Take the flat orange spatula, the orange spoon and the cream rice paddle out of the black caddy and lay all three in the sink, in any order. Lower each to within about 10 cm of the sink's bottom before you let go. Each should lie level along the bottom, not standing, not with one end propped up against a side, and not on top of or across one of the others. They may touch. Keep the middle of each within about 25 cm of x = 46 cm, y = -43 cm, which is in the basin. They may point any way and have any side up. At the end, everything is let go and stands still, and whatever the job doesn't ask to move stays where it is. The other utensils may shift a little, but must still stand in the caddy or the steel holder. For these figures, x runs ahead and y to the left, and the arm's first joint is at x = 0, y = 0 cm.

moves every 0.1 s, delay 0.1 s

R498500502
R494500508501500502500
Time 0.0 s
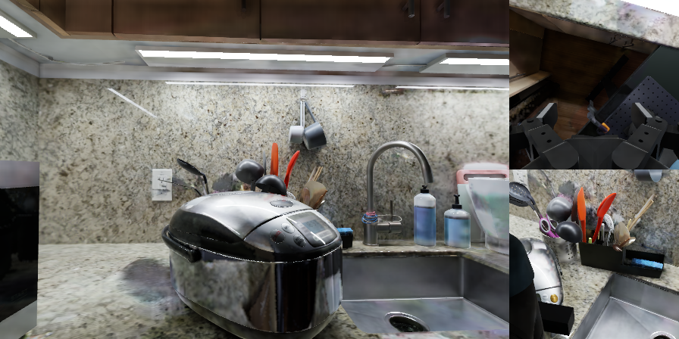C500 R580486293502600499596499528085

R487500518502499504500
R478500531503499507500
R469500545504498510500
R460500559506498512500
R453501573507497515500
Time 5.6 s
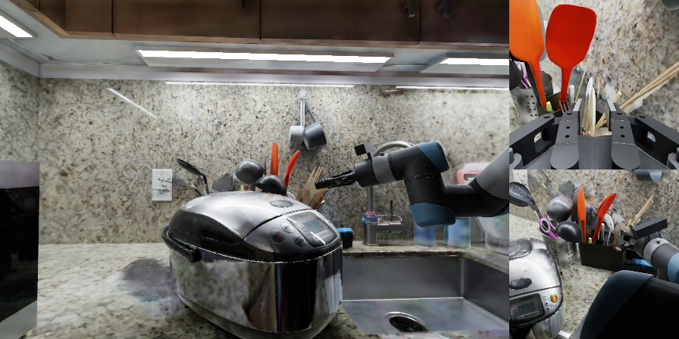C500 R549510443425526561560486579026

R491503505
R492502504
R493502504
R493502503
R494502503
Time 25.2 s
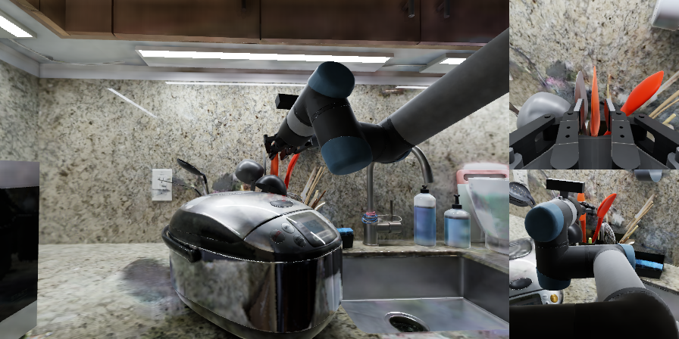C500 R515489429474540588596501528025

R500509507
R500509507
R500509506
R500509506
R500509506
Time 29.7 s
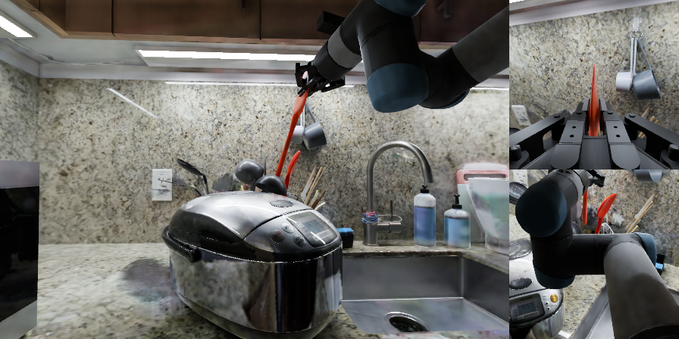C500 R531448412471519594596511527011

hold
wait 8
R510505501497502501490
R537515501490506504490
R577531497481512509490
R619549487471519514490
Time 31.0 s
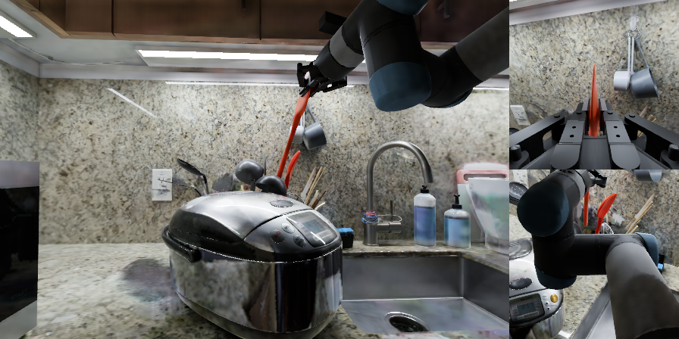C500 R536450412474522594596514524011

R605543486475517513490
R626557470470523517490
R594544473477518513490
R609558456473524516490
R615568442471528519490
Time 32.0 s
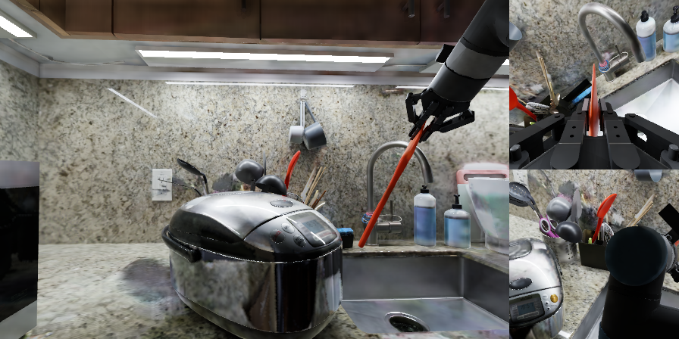C500 R596482391498564577585542467011

R516512486496505503490
R508506492498502502490
R504502495
R502501497
R501500498
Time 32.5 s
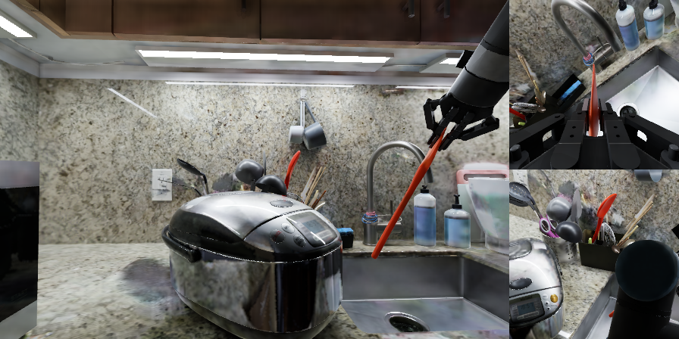C500 R600485388499567574582543462011

hold
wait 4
R500507505498501501490
R502527515494502505490
R507559529488504511490
R513595543481506518490
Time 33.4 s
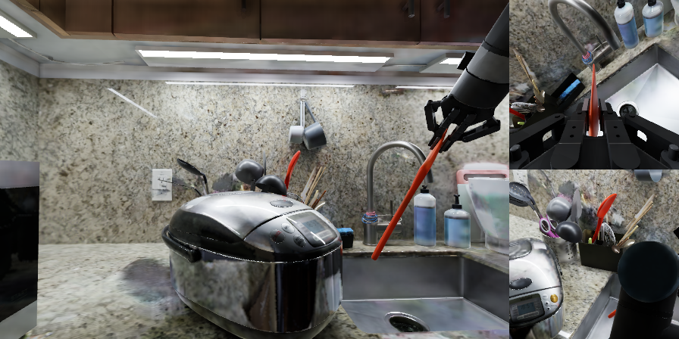C500 R600489390498569573581544460011

R521631552475510526490
R518611542479509522490
R525631541475512527490
R519597528481509521490
R526619526477513527490
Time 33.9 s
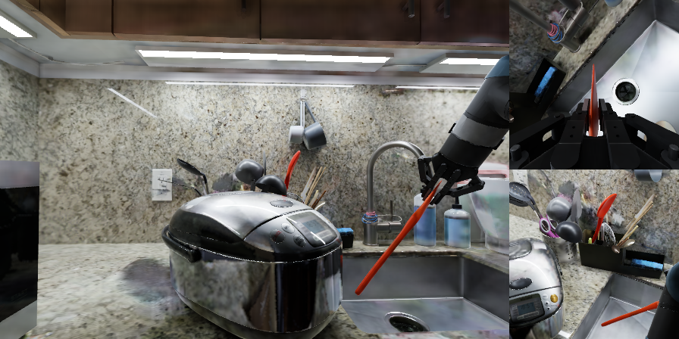C500 R606523402486582555565550442011

R532637521474517533490
R527613515478515527490
R531625508476518532490
R531625501475520533490
R524598498481516527490
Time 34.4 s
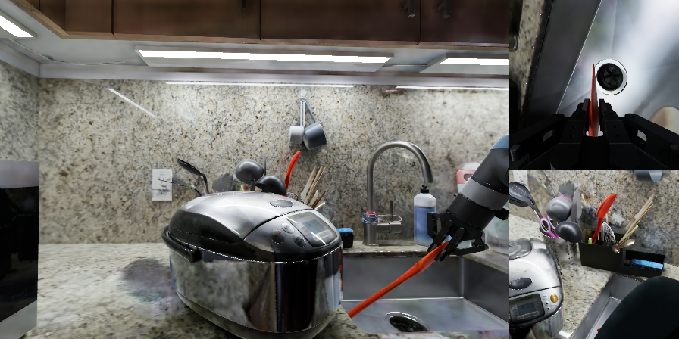C500 R614559407468587538539549422011

R524596494481517527490
R520583491483516525490
R516567491486513520490
R511547493490510515490
R507529496494506509490
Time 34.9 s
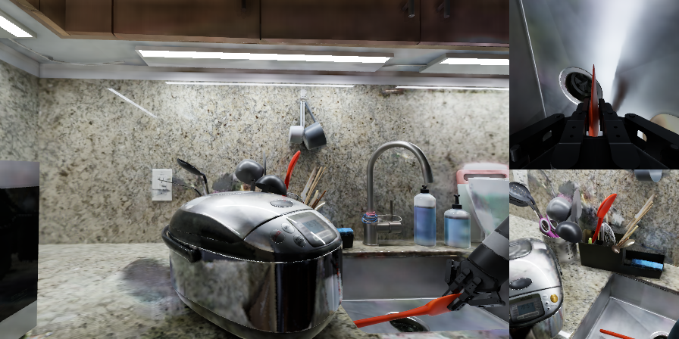C500 R620585405451582529513540409011

R504516498497503505490
R502509500
R501505500
R501504500
R501502500
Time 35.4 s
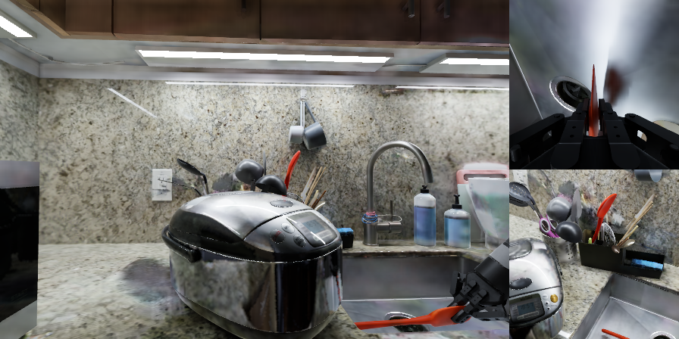C500 R621588404448581528509538408011

R500501500
R500500501
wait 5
R500505499
R500510499
R499510499
R500508500500500500534
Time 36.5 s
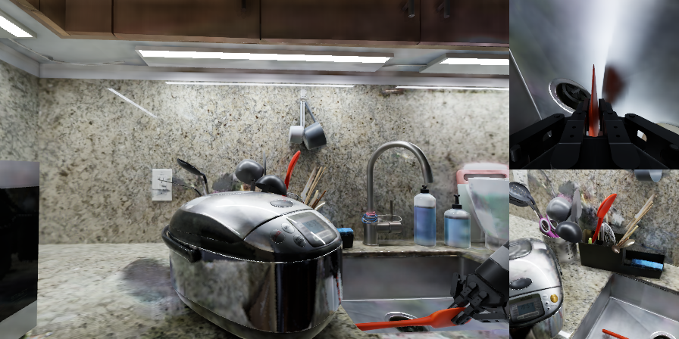C500 R621590405448581528509538408011

R500505500500500500534
R500503500500500500534
R500502500500500500534
R499501500500500500527
R500501500500500500513
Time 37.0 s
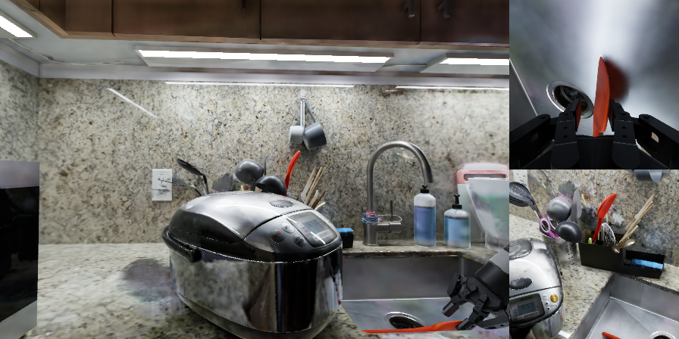C500 R621591405448581528509538408044

hold
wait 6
R499495497
R499489494
R498484491
R498480489
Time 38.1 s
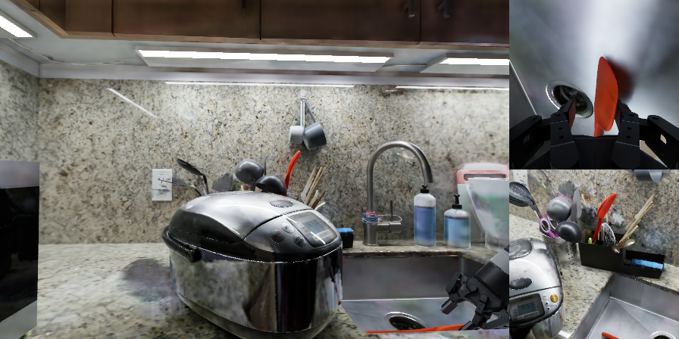C500 R621590404448581528509538408045

R498478488
R499477488
R499477488
R500482491
R500487494
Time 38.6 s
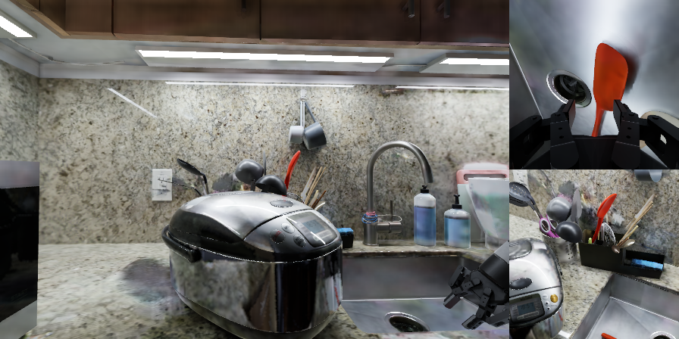C500 R620584400448581528509538408045

R500491496
R501494498
R501496499
R501498500
hold
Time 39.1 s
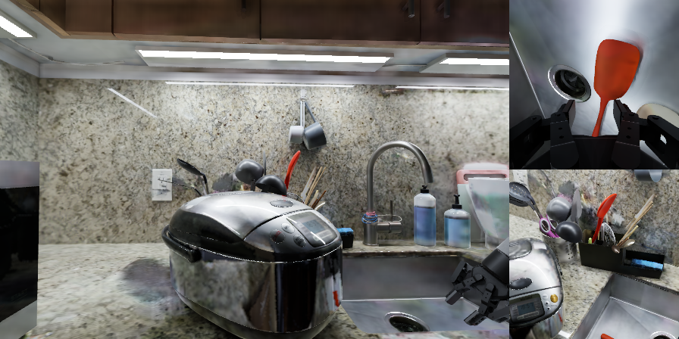C500 R620582399448581528509538408045

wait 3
R497499504502498498500
R487492514506493491500
R472480528513485483500
R452462545521476472500
R428439560530468464500
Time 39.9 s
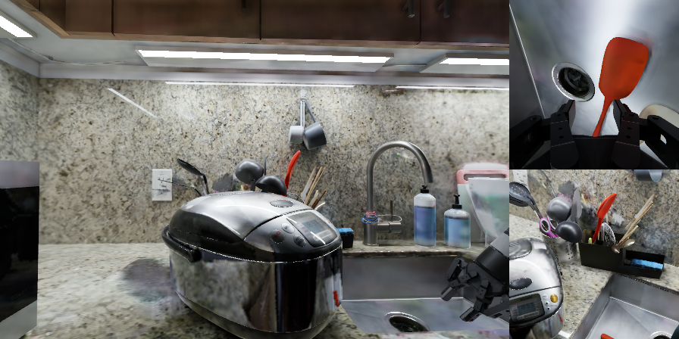C500 R617580403453583530519542411045

R403411569538462457500
R417422555532469465500
R398400552536469464500
R422422535527478475500
R401398531532476472500
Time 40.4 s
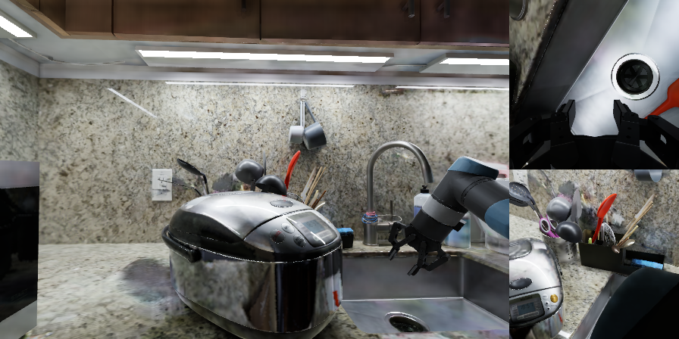C500 R592557421474585546564551443045

R423419520525483480500
R402394515531481477500
R424416508524486483500
R408395500528484481500
R430419497521489486500
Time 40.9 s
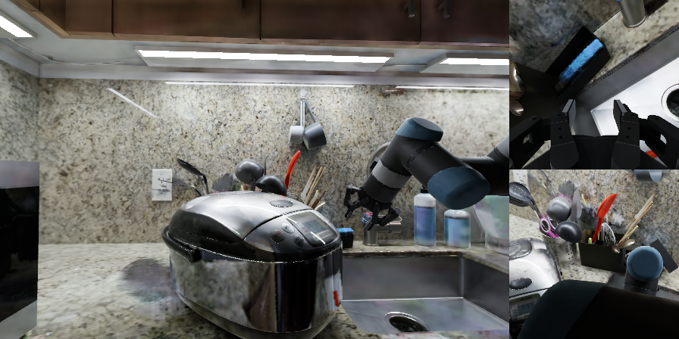C500 R567530426481574564583547471045

R421405490524488486500
R423405484524489487500
R433416483521491490500
R451437486515494493500
R470460490510496496500
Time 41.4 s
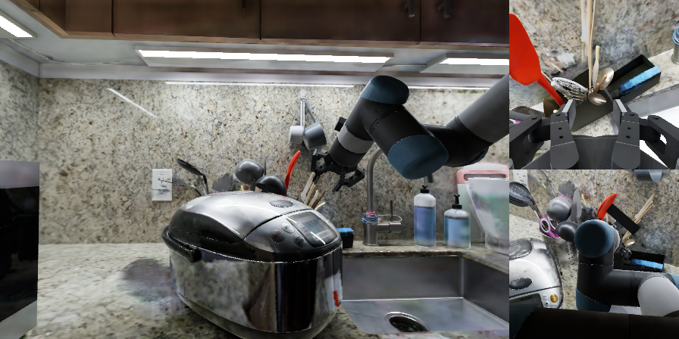C500 R545505423482560578592539490045

R483477494505498498500
R491487496503499499500
R495492498
R497495498
R498496499
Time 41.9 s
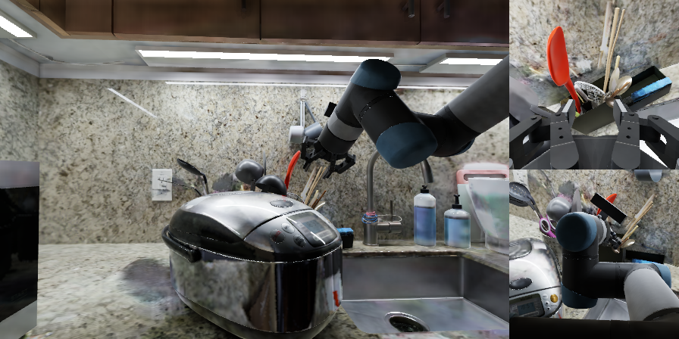C500 R541500422482558580593537493045

R499497500
hold
hold
hold
hold
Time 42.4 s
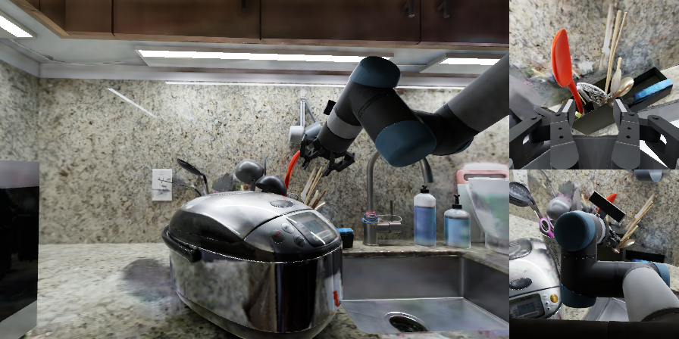C500 R541499422482557580592538494045

hold
R492494507504501498500
R474479521513503494500
R455465530522506491500
R450463529523507490500
R459472521519506492500
R473484512512504495500
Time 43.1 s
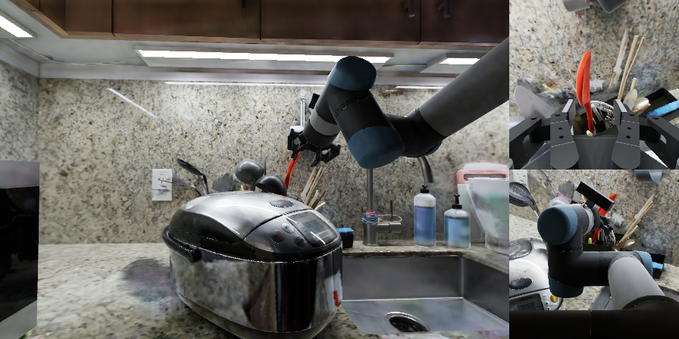C500 R531489429489543590595532496045

R485494506506503497500
R492501503503501498500
R496504501
R497505501
R498506500
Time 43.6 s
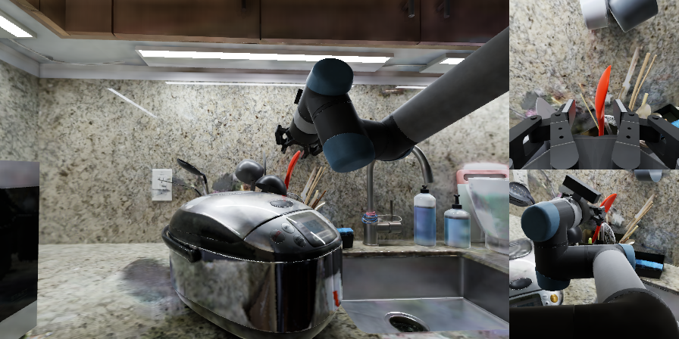C500 R527487430492538592595530496045

R499505500
R500503500
hold
hold
hold
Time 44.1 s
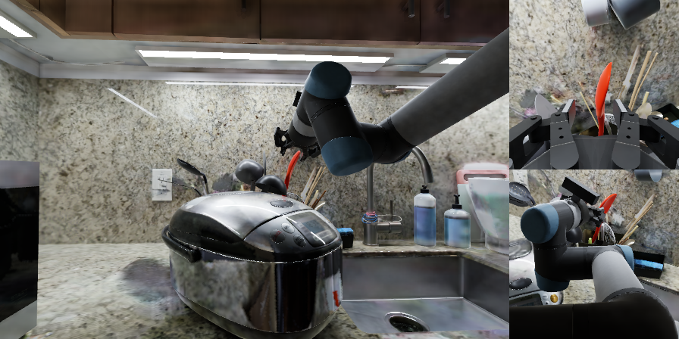C500 R527488430492538592595529496045

hold
R501502505499500501491
R501504511499501501491
R502506516499501501491
R502508520
R501506517
R501506517
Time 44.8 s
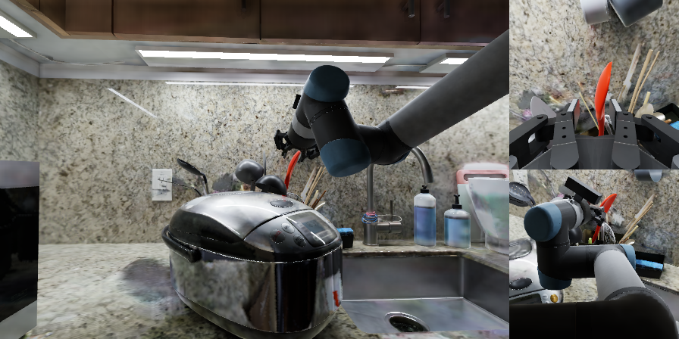C500 R527490433492539592595530495036

R500506516
R500506516
R500506516
R500506515
R500506515
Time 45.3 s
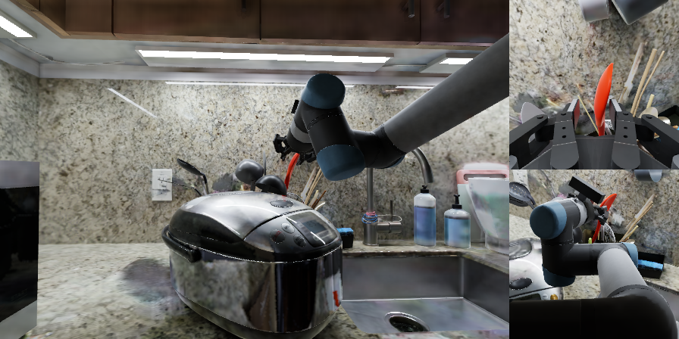C500 R527491438493539592595530495036

R500505513
R500505512
R500504511
R500504510
R500503510
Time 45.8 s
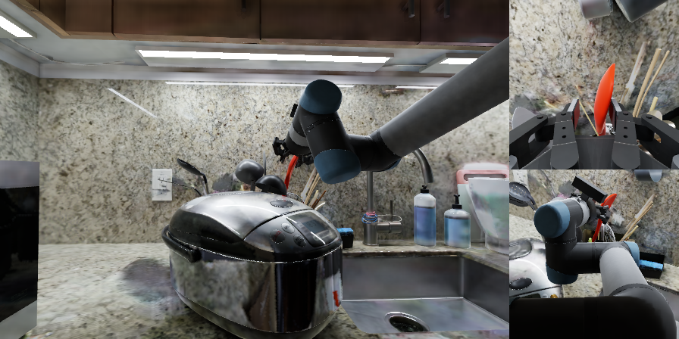C500 R527493441493539592595530495036

R500503509
R501502508
R501502507
R501502507
R501502506
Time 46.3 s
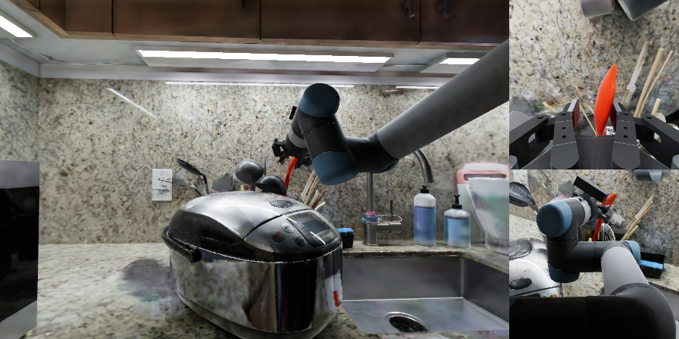C500 R526494443493539592595530495036

R501502506
R500502506
R500502506
R500502506
R501502505
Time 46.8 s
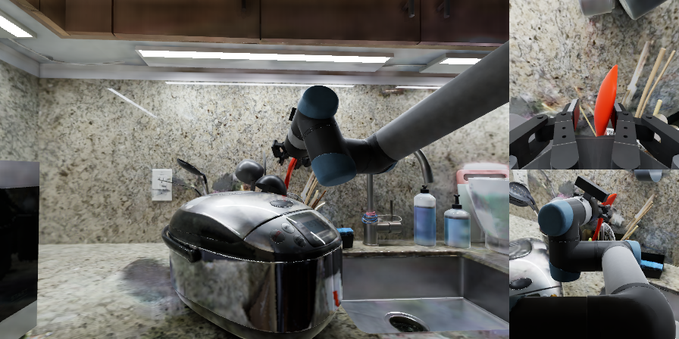C500 R526494444493539592595530495036

R501502505
R501502505
R501501505
R501501505
R501501505
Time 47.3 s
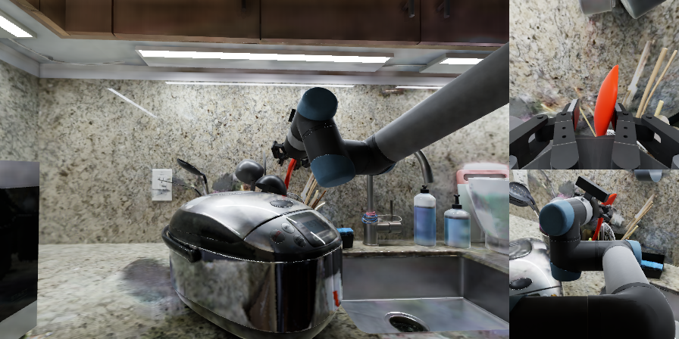C500 R526495445493539592595530495036

R501501504
R501501503500500500464
R501500502500500500464
R501500502500500500464
hold
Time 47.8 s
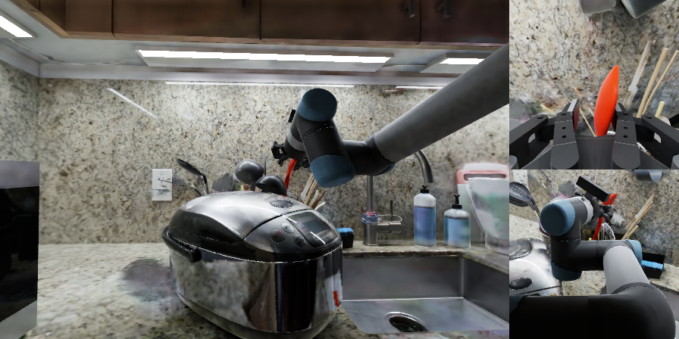C500 R526495446492539592595530495025

R500500501500500500475
R500500501500500500485
R500501500500500500485
R500501500500500500485
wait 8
R507484493503501501490
R524443475510502505490
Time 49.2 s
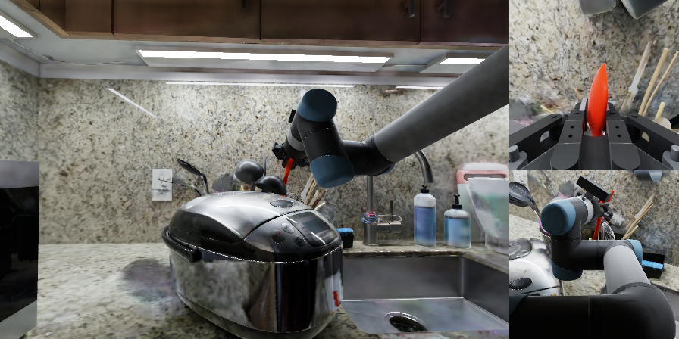C500 R526495446492539592595531495015

R547394448520504509490
R544398451519504509490
R562371428525505511490
R549400442519504509490
R558394428522505510490
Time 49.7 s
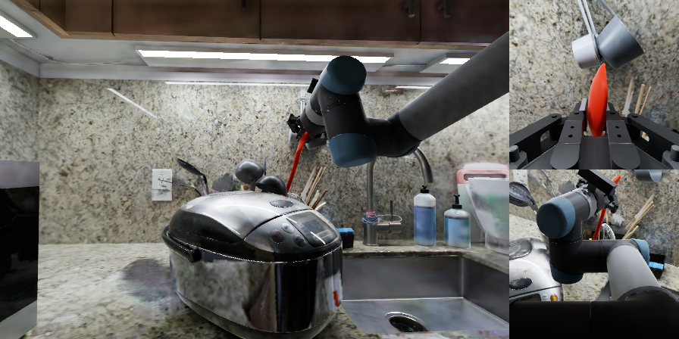C500 R539468433494521598592539498015

R544421444516504508490
R540430447515503507490
R528451463510502505490
R518466475507501504490
R511478485504501502490
